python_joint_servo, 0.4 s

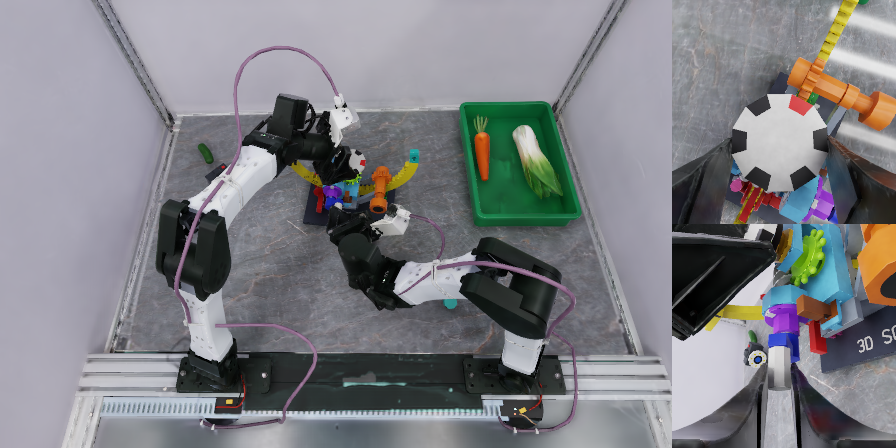R joints 63 106 50 45 56 68, 319 56 148, 99 10 -13, -6 -52 -85, 15. L joints -20 110 91 -24 41 30, 429 36 183, 28 -82 -50, -94 -34 2, 70. Camera -149 24 948, 48 4 -88, 1 -100 -4
right.servo_j([1.092, 1.850, 0.875, 0.782, 0.977, 1.188])
right.gripper.move(0.015)
left.servo_j([-0.350, 1.914, 1.596, -0.410, 0.723, 0.522])
left.gripper.move(0.070)

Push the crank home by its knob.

right.servo_j([1.087, 1.870, 0.840, 0.845, 0.980, 1.186])
right.gripper.move(0.000)
left.gripper.move(0.068)
